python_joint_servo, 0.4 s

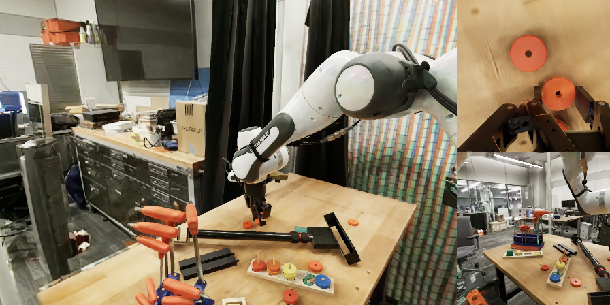R joints -15 40 -1 -94 -10 134 -83, 648 -217 13, -5 -15 -99, -96 28 0, 36. Camera 132 450 497, 68 -68 -26, -71 -71 -1
arm.servo_j([-0.269, 0.692, -0.018, -1.649, -0.180, 2.331, -1.457])
arm.gripper.move(0.036)

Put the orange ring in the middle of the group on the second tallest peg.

arm.servo_j([-0.269, 0.622, -0.015, -1.665, -0.176, 2.278, -1.462])
arm.gripper.move(0.000)
